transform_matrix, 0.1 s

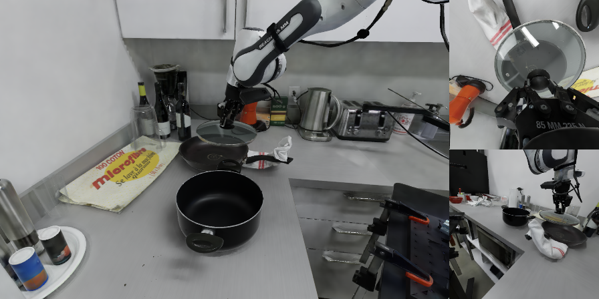R 767 -120 201, 30 -4 -95, 16 99 1, 47. Camera 277 540 497, 54 -71 -45, -79 -61 1
matrix: -0.941 0.159 0.297 0.767 0.154 0.987 -0.041 -0.120 -0.300 0.008 -0.954 0.201; gripper: 0.047

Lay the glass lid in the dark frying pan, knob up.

matrix: -0.940 0.161 0.300 0.789 0.155 0.987 -0.043 -0.123 -0.303 0.006 -0.953 0.182; gripper: 0.008
